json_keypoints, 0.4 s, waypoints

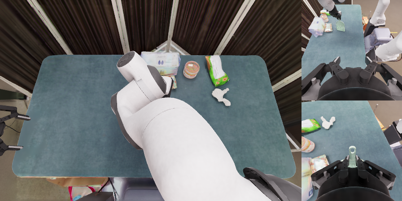R 490 -104 145, -14 -46 -88, -97 24 3, 20. L 325 378 319, 1 -56 -83, -100 -3 0, 85. Camera 234 -36 850, 37 0 -93, 2 -100 0
{"right": {"points": [507.2, -48.9, 250.7, 509.6, -108.5, 144.6, 470.4, -98.8, 145.9]}, "left": {"points": [323.2, 444.9, 418.4, 272.3, 376.2, 319.1, 377.2, 379.0, 319.0]}}

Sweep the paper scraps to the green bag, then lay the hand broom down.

{"right": {"points": [477.1, -124.0, 252.7, 489.4, -180.1, 146.9, 469.4, -181.1, 147.0]}, "left": {"points": [323.1, 445.0, 418.4, 272.3, 376.2, 319.2, 377.2, 379.0, 319.1]}}
